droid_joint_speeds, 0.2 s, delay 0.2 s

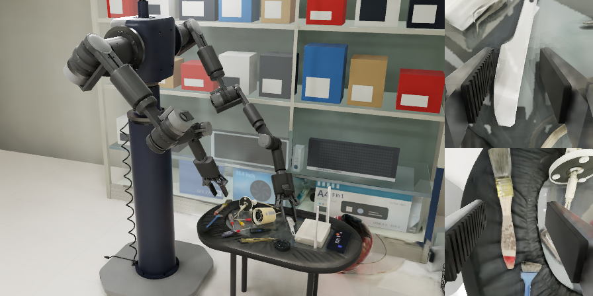R joints -44 83 -5 -90 29 61 13, 328 -6 88, 27 34 -90, 96 -20 21, 49. L joints -124 -104 146 -26 -53 22 39, 631 4 17, 35 -54 -76, -84 -54 0, 38. Camera 953 -1674 947, -33 88 -34, 94 35 0

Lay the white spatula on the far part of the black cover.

[0.00, 0.00, 0.00, 0.00, 0.00, 0.00, 0.00, 0.33, 0.01, 0.03, 0.07, -0.07, 0.05, -0.01, -0.17, 0.59]
